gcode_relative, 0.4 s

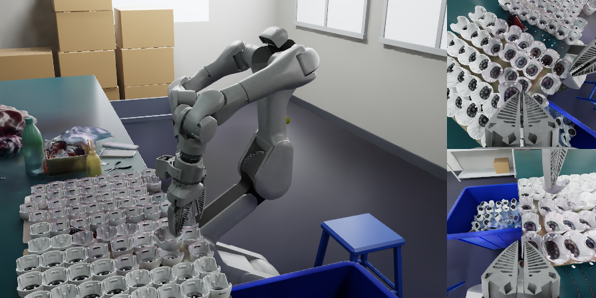R 144 309 106, 5 57 -82, 99 -10 -1, 13. L 257 481 162, 14 -20 -97, -83 -56 0, 3. Base. Camera 549 1662 847, -32 -88 -34, -94 35 0

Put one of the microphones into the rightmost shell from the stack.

T1 G91 G1 X0.1 Y-47.9 Z45.2 A-2.8 B0.8 C4.7 S14.2
T2 G91 G1 X-3.0 Y-26.9 Z-1.0 A0.0 B-0.2 C-2.1 S0.0
